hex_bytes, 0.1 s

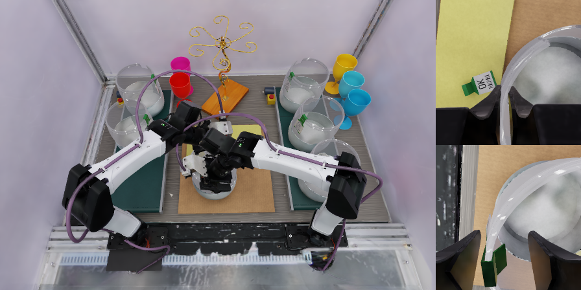R -31 809 315, -50 86 -10, -16 3 99, 54. L -36 794 448, 67 70 24, 18 15 -97, 7. Camera 955, -2 87 49, 100 2 0

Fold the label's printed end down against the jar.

8737F674F7AF8787D164E80D80E7DF7F07EF7F4FFF
